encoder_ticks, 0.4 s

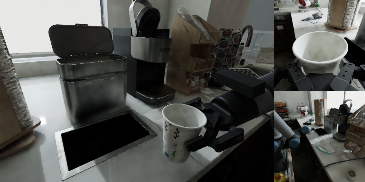R joints -195 -86 150 -170 -23 -73, 407 263 118, 35 86 -38, 93 -37 0, 74. Camera 264 485 325, 75 -52 -41, -56 -83 3
-174,1069,3756,118,1782,1218,74

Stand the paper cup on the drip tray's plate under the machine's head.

-151,1190,3756,-299,1706,1544,74
